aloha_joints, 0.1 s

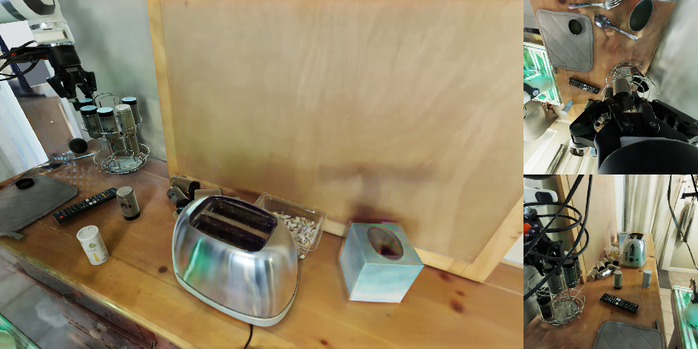R joints 10 17 25 -92 -17 96 117, 529 272 230, -4 -25 -97, 98 19 -9, 44. Camera 81 -555 536, 74 34 -57, 45 -89 5
[0.179, 0.296, 0.434, -1.602, -0.292, 1.672, 2.043, 0.51]

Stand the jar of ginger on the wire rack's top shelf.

[0.176, 0.275, 0.431, -1.667, -0.300, 1.742, 2.068, 0.06]
